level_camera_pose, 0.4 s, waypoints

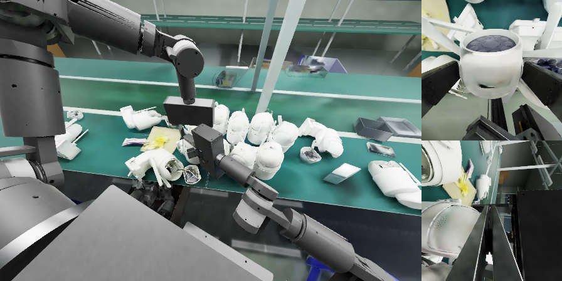R -79 372 350, -67 20 72, -14 -98 15, 0. L -64 409 394, 2 100 1, 99 -2 -16, 85. Base. Head 27 48. Camera 586, 0 74 67, 100 0 0
R480593338433520572486402515000 L484602348502600501599498484085 B500500500 E500500

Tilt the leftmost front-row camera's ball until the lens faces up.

R481593338433520572486402515000 L484602348502600501599498484044
